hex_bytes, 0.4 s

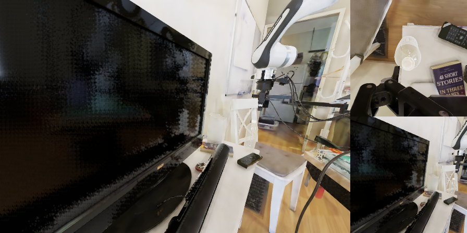R 500 133 746, 2 100 0, -57 1 -82, 88. Camera 403, 1 24 97, 100 -3 0

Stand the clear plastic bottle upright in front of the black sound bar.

7F47B58277DF7F3819001
